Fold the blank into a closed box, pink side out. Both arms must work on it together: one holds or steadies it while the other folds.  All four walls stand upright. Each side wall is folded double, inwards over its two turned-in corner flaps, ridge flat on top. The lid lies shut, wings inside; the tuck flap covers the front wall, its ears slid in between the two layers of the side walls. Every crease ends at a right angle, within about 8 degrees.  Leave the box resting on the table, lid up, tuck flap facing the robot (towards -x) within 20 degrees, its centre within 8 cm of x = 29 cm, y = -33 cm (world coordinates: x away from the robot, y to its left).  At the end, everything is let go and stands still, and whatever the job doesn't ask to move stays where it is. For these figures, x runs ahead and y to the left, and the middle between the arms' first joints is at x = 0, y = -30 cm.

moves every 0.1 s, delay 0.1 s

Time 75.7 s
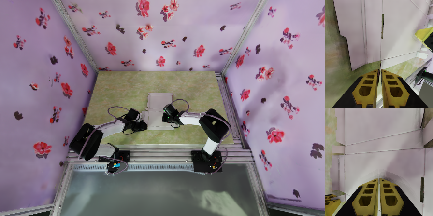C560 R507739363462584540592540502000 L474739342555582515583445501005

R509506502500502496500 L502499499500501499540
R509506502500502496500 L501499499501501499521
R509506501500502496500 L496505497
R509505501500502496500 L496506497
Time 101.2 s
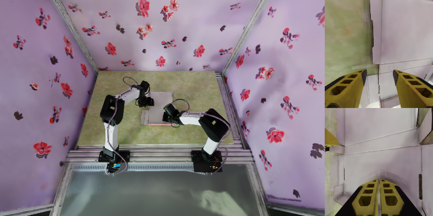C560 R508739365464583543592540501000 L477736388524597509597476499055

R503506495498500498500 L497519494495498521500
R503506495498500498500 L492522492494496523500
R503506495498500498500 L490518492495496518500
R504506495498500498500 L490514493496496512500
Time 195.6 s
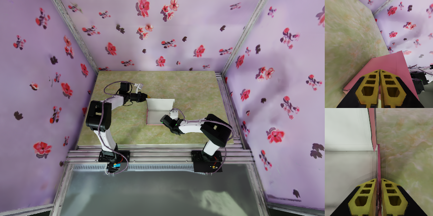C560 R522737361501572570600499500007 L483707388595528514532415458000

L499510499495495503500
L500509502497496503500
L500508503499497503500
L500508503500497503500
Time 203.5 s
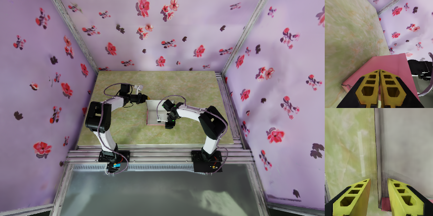C560 R512737347470595494501507600032 L482709387593532516535414464000

R501501499499500500469
R501502499499500500469
R501502499499500500489
R502502498
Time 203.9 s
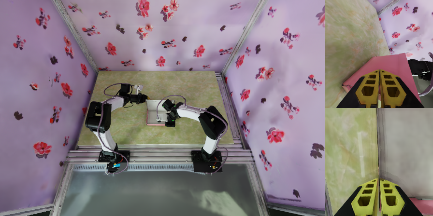C560 R511737347469595494501506600001 L482709387593532516535414464000

R502502498
R502502498
R502502498
R502502498
R502502498
R502502498
R502502498
R502502498
R502502498
R502502498
R502502498499500499540
R502502498499500499540
R502501498499500499535
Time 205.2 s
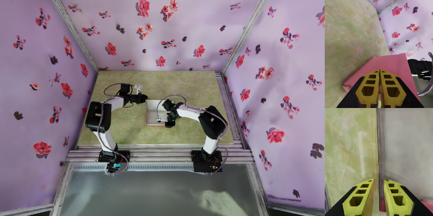C560 R511738347470595494501507600028 L482709387593532516535414464000

R501499499500501500511
R500498499500501500505
R500498500
R499497501
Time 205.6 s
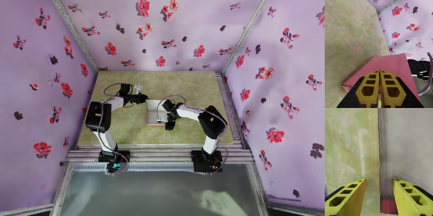C560 R512738346470595493501507600050 L482709387593532516535414464000

R499497501
R501491502
R502486502
R506475503
R508464503
R508455504
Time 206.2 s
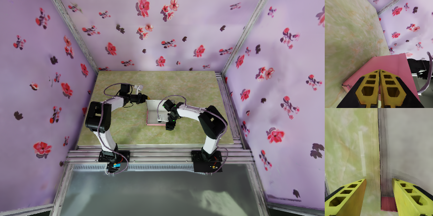C560 R513738346471595492502509600050 L482709387593532516535414464000

R507453504502499502500
R502465499505505504511
R499478494507512506511
R496486491510518507506
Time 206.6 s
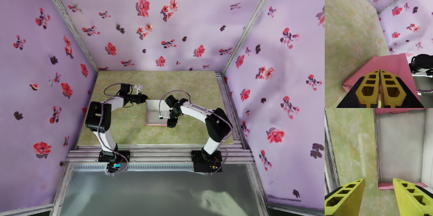C560 R515727348469595496505506600057 L482709387593532516535414464000

R492491493512523508500
R486490501516526509500
R485489507518528511500
R485487511519530512500
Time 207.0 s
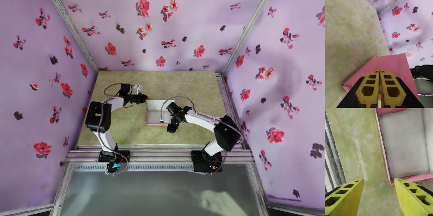C560 R515728340465594507522501598060 L482709387593532516535414464000

R485485513519531513500
R484483514520531514500
R485482514520532514500
R486481514520532515500 L501500499494499504500
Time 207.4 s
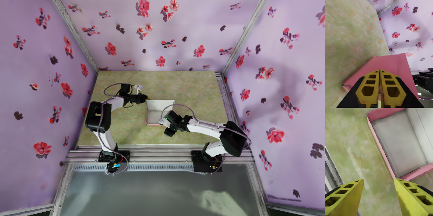C560 R512729337463590526543492590060 L482709387593532516535414464000

R486480515520533515500 L501499498488499508500
R487480517520534516510 L500498498483499512500
R487481518520534517510 L500501495479499514500
R488485519519534517506 L499508489475499516500
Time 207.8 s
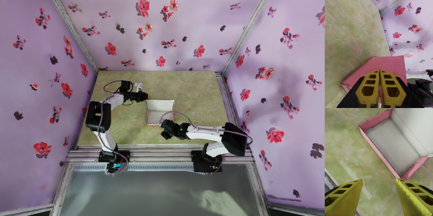C560 R509728336466582545563485576067 L483706389592537514540413469000

R490491517518534516500 L498513484472498517500
R491492516518533516500 L497513482471498518500
R491490515518533517500 L497511482471499518500
R490486515519533518500 L501508482476501521500
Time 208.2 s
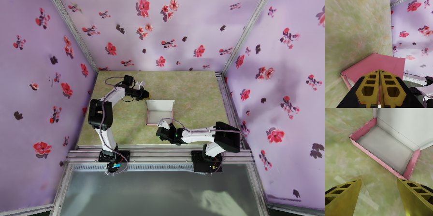C560 R506731337474574562581482555070 L484705389586550506551415487000

R488483514519533519500 L505507479480503524500
R485479514520532520500 L508506476483505527500
R487480512520532519500 L507505475485506528500
R493484510519531516500 L499508478487504522500
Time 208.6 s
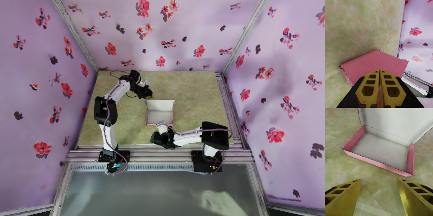C560 R502732338484564575595488530070 L488704388575566497565425495000

R497486508519530514500 L491511480489501516500
R502491510516523510500 L487512482490500511500
R506496512514515506500 L489509487492499508500
R508500513512509503500 L491507490494500506500
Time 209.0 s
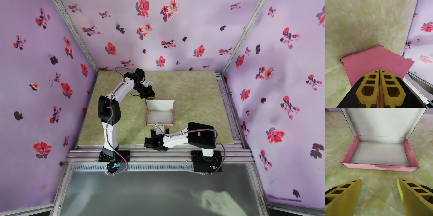C560 R499733340496556583600498506070 L490705385567574490574433497000

R505501513511505501500 L493505491495500505500
R504500512510504501500 L494503493496500504500
R503499514509503501500 L496501496497500503500
R502497514509503500500 L498500498
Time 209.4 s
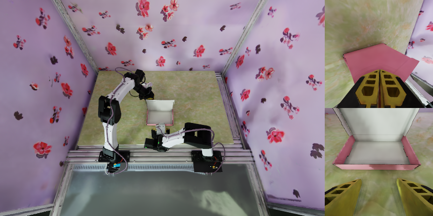C560 R500736341499555584600499502070 L488706383564576488577436499000

R502497514509502500500
R502497514509501498500
R502497514509501498500
R502497514508501498500
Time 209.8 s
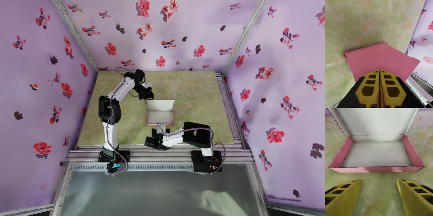C560 R500737343499554584600501501070 L488706382563577487577437500000

R502496511508501498500
R503495509508501498500
R502495506508501497500
R503495506508501497500
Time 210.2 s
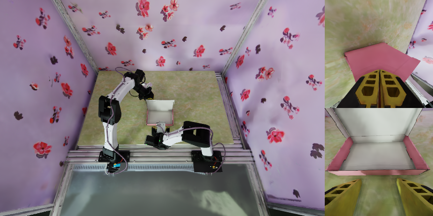C560 R499738345498553584600502501070 L488706382563577486577437500000

R504495506507502497500
R503493506508502498500
R503493506507502498500
R502493505506501498500
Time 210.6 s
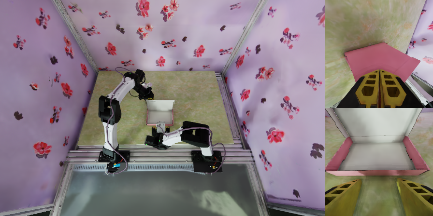C560 R500738345499552586600500501070 L488706382563577486577437500000

R501494503504501499500
R501496502
R500498501
hold
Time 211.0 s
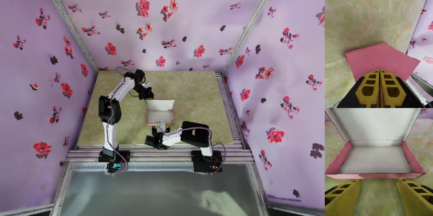C560 R500737347501548588600499500070 L488706382563577486577437500000

hold
hold
L501501490502499502500
L501503479502499505500
L500506470502498509500
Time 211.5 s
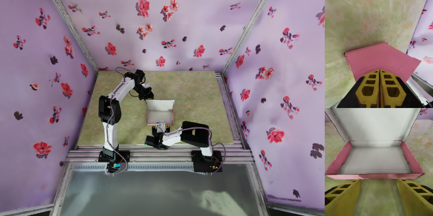C560 R500736347501548588600499500070 L487708381562577485578438501000

L501499469505499511500
L502499474507499512500
L499505477507498514500
L497513479506497514500
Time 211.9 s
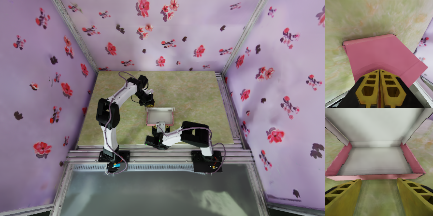C560 R500736347501548588600499500070 L488712370552584483585447499000

L496516480505496513500
L496516484506496508500
L497516488506496504500
R499497490 L498516492507496501500
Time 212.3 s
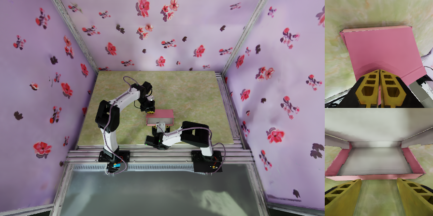C560 R500736347501548588600499500070 L487720362541589482591458499000

R499495482 L500515496507497500500
R500495483 L502507500507497499500
R502494480 L503503502507497498500
R505494482 L503501502507497498500
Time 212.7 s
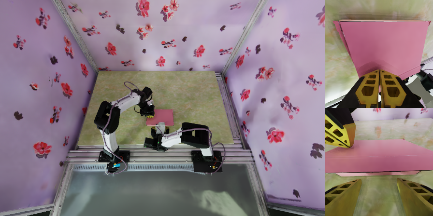C560 R499736343500548588600501500070 L486727359539590483592460500000

R506493483 L502502500506498499500
R506493484 L502500500506498499500
R507494489 L502497501506498499500
R507495494 L501498501505498499500
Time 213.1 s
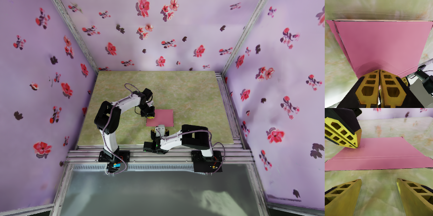C560 R499735338499549587600501500070 L486730358540590484591460500000

R506495497 L500499501505498499500
R505495498 L500498501505498499500
R504495498 L500500500504498499500
R503495498 L501500501504498499500
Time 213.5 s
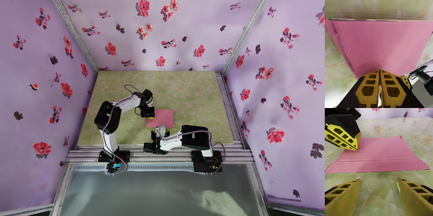C560 R500735338501549587600501499070 L486732358540590485591459500000

R503495498 L501499501504498500500
R501496499 L500498500504498500500
R501497500 L500498500504498500500
R500497500 L500497500503498500500
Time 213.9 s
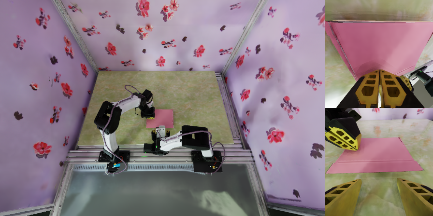C560 R500734337501548588600499499070 L486732359541590486591459499000

R500498500 L500496500503498500500
L500496500503498500500
L500496500503499500500
L500495501
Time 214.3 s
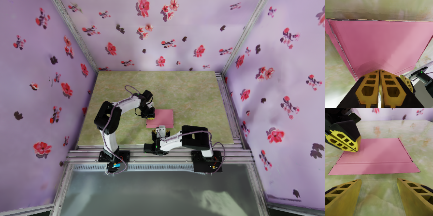C560 R501734337502548588600499499070 L486733358540591486591459500000

L501495502
L500497501
hold
hold
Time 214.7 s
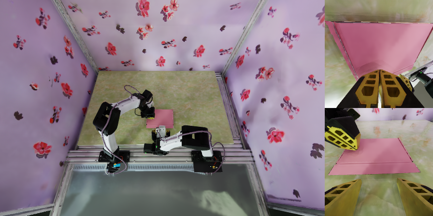C560 R501734337502548588600499499070 L486732359541591489591459499000

hold
R500491495 L500503498
R500483489500498501500 L500506497500499500500
R504482490494497505460 L500508497
R509485495488497510460 L500507498
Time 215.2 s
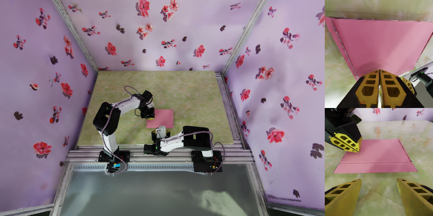C560 R500731335499548588600501501061 L486733358540591488591459500000

R516493500482498512460 L501504501
R517502500479496512469 L501503501
R512507500477495512479 L501503501
R508508497476493514500 L501503501
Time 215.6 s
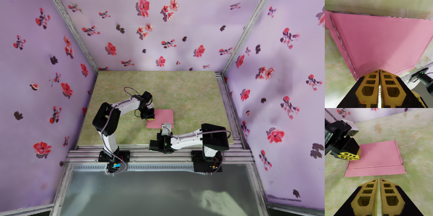C560 R506724335491557581599515500001 L486734357541591489591459500000

R505507495475492515500 L501503501
R504506494475492516500 L501503501
R497509498474490511500 L501503501
R492512501473487506500 L501503501
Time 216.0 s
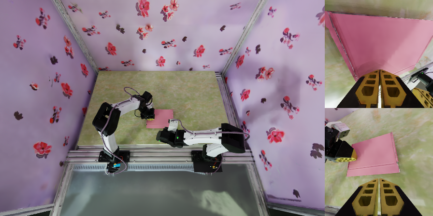C560 R511721337480571568595530496000 L486734357541591489591459500000

R489515504472485503500 L500503501
R485511503472483503500 L500503500
R483507503471482504500 L500503500
R484510501471481503500 L500503500
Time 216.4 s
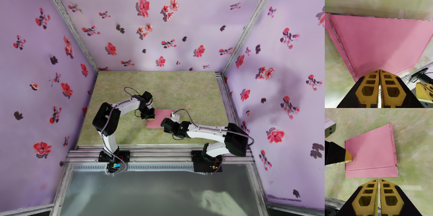C560 R513723342475583549594533493000 L486734358541591490591459500000

R487516495477484502500 L500503500
R488519488484486501500 L500503500
R489519486489489502500 L500503500
R489515489493491502500 L499502500
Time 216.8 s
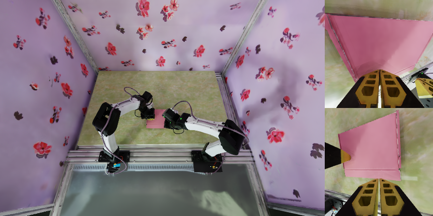C560 R512725344471590532595532494000 L486734358541591490591459500000

R491516492494493502500 L499503499
R492518493495494502500 L499503499
R492520493495494502500 L499502499
R492521494496495503500 L499502499
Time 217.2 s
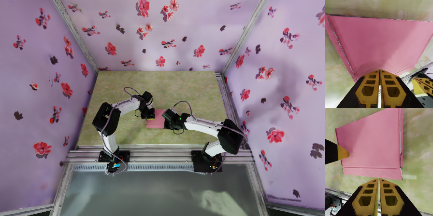C560 R512727343471591529595531496000 L487734358541590490591458500000

R490517496496495503500 L499502499
R489513497497495504500 L499502499
R488511497497495504500 L499502499
R488510497497495504500 L499502499
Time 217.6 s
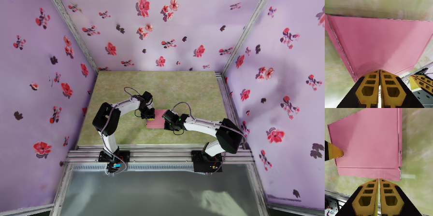C560 R512729342472592529595530496000 L487734358541590490591458500000

R489510496497495504500 L499502499
R489510496497495504500 L499502499
R491508497497496503500 L499502499
R493504498498497503500 L499502499
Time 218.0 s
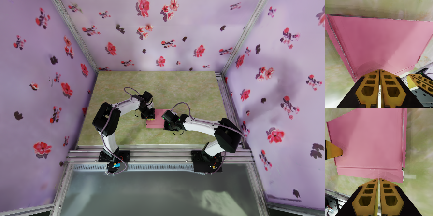C560 R511731342471592527595531497000 L487734358541590490591458500000

R495501500499498503500 L499502499
R498500500 L499502499
R500500500 L499502499
L499502499
